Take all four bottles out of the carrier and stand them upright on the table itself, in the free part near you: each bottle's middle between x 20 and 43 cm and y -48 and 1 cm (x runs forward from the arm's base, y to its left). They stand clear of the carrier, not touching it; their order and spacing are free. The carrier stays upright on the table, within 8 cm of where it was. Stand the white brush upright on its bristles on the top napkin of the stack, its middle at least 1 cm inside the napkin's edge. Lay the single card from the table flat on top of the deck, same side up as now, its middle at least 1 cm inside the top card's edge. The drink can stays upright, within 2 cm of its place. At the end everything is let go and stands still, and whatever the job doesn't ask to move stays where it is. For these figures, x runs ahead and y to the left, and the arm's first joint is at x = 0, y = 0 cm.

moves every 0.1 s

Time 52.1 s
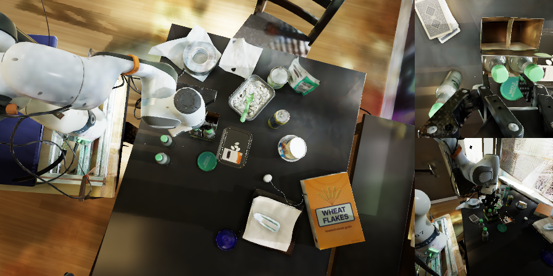C582 R492752294501600500598499478047e399614295

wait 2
R502506499500500499500
R504513499500500498500
R503520498
R503528495496499498500
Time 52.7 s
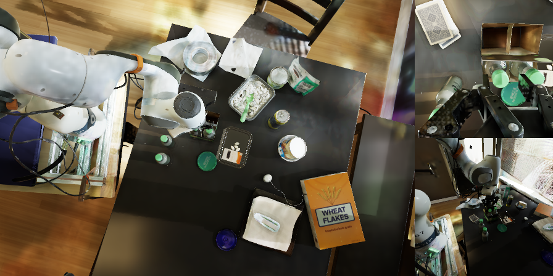C582 R493754296502600505598499478047e400614298

R502530493494499498500
R501530492493499499500
R500525490493500499500
R500520488494500500500
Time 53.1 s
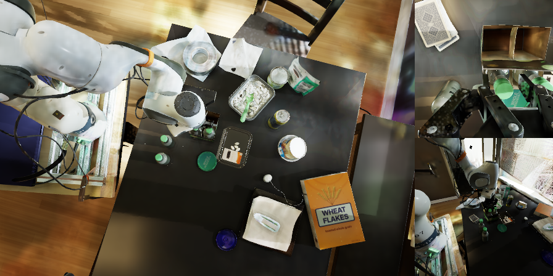C582 R492760297502600503598498479047e405616307

R498514488495500500460
R496510489497500501460
R498507491497501500460
R499506492498501500467
